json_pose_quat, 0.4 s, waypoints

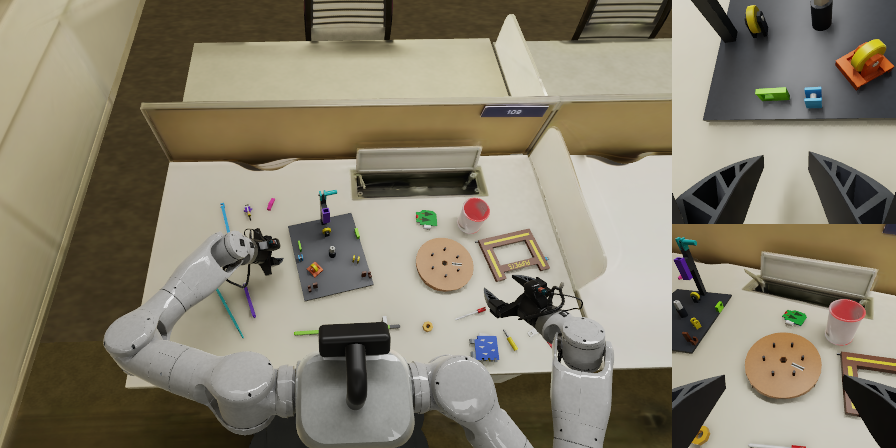R 259 -418 245, 77 31 -56, 38 -93 0, 89. L 463 199 57, 33 -44 -83, -93 -27 -23, 44. Camera -106 45 1272, 48 -3 -87, -4 -100 1
{"right": {"position": [0.259, -0.418, 0.245], "rotation": [0.088, -0.867, -0.171, -0.461], "gripper": 0.089}, "left": {"position": [0.463, 0.199, 0.057], "rotation": [0.071, 0.747, -0.599, 0.281], "gripper": 0.044}}

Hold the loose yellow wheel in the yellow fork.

{"left": {"position": [0.488, 0.297, 0.037], "rotation": [0.104, 0.851, -0.330, 0.396], "gripper": 0.047}}
